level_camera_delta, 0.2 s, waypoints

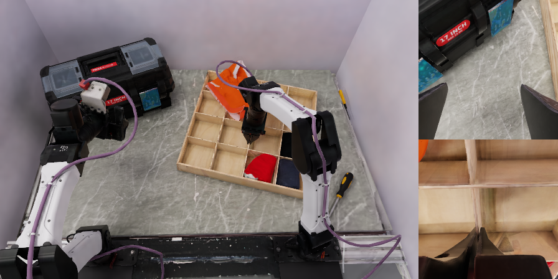R 165 904 554, 4 99 13, 97 0 -24, 3. L -273 725 511, 24 42 87, 96 0 -27, 89. Camera 949, 2 85 52, 100 -2 0

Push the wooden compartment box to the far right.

R566486555504474500497 L500500500500500500500
